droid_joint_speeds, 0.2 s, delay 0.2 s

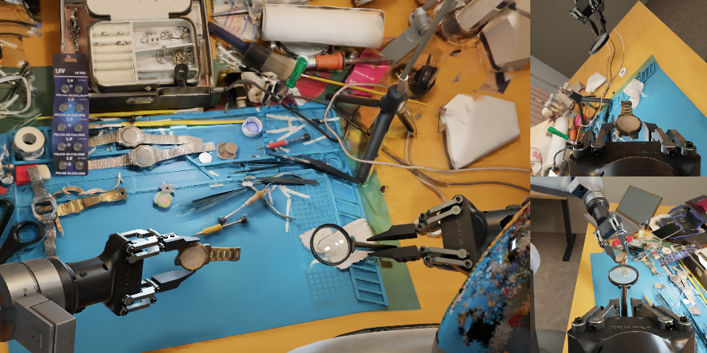R joints -85 28 43 125 31 -13 -64, 278 -118 200, 9 85 -53, 100 -6 7, 15. L joints 95 -47 -40 -125 12 -29 48, 295 97 134, 35 -84 -42, -69 7 -72, 41. Camera -7 201 947, 44 -22 -87, -10 -97 20

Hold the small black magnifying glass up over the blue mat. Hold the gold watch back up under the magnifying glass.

[1.21, -0.17, -0.68, 0.02, 0.33, -0.40, 0.05, 1.00, 0.16, -0.42, -0.11, -0.09, 1.06, -0.55, -0.91, 1.00]
